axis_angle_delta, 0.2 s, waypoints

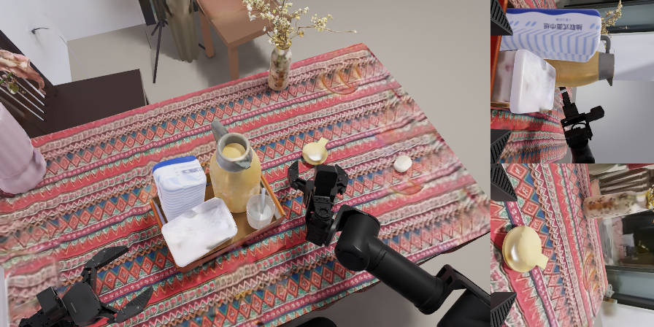R 548 -321 52, 78 -41 -47, -46 -89 0, 107. L 426 198 138, 29 -94 -18, -95 -30 1, 107. Camera 222 31 925, 41 -16 -90, -37 -93 0

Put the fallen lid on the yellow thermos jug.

right position: 1.8 -1.3 -1.2; rotation: 0.05 0.00 -1.00 0.5; gripper: 10.0
left position: 0.0 0.0 0.0; gripper: 10.8
